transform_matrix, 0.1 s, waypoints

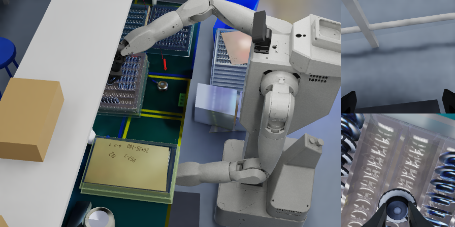R 807 -54 104, 33 14 -94, 40 -92 0, 22. L 605 284 -313, 80 6 -60, -2 -99 -13, 89. Base. Camera 220 1497 1830, 11 -62 -77, -98 -17 0
right matrix: 0.856 0.402 0.325 0.807 0.376 -0.916 0.141 -0.054 0.354 0.001 -0.935 0.104; gripper: 0.022
left matrix: 0.606 -0.024 0.795 0.605 -0.122 -0.991 0.063 0.284 0.786 -0.135 -0.603 -0.313; gripper: 0.089
base: 0.000 0.000 0.000

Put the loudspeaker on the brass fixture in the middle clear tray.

right matrix: 0.861 0.397 0.319 0.804 0.375 -0.918 0.128 -0.058 0.344 0.009 -0.939 0.088; gripper: 0.016
left matrix: 0.605 -0.026 0.796 0.605 -0.123 -0.991 0.061 0.284 0.787 -0.135 -0.603 -0.313
